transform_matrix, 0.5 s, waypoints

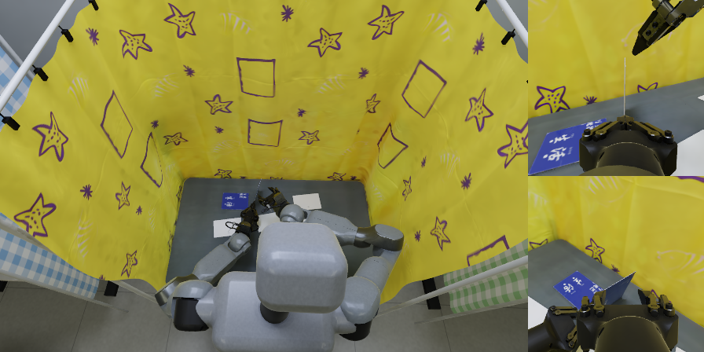R 572 49 168, 67 41 -62, 60 -78 14, 60. L 574 101 47, 93 -16 -33, -22 -97 -14, 1. Camera -106 15 1444, 52 2 -86, 4 -100 -1
right matrix: 0.428 0.604 0.672 0.572 0.466 -0.785 0.409 0.049 0.775 0.138 -0.617 0.168; gripper: 0.060
left matrix: 0.300 -0.217 0.929 0.574 -0.204 -0.966 -0.159 0.101 0.932 -0.142 -0.334 0.047; gripper: 0.001

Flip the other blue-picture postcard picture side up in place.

right matrix: 0.433 0.567 0.701 0.585 0.442 -0.811 0.383 0.035 0.785 0.144 -0.602 0.183
left matrix: 0.392 -0.112 0.913 0.569 0.124 -0.977 -0.173 0.078 0.912 0.182 -0.369 0.062; gripper: 0.000
